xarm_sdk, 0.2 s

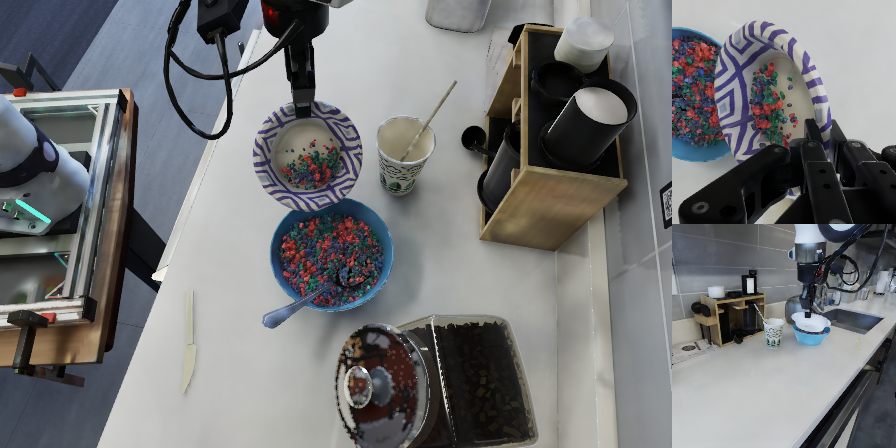R 487 -51 176, -2 -18 -98, -8 98 -18, 11. Camera 512 -469 651, 2 45 -90, 100 -7 -1
arm.set_servo_cartesian([487.5, -50.7, 175.8, -169.8, -2.2, -175.8])
arm.set_gripper_position(107)

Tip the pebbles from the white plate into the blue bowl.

arm.set_servo_cartesian([492.7, -51.7, 186.1, -172.0, 0.1, -175.2])
arm.set_gripper_position(2)
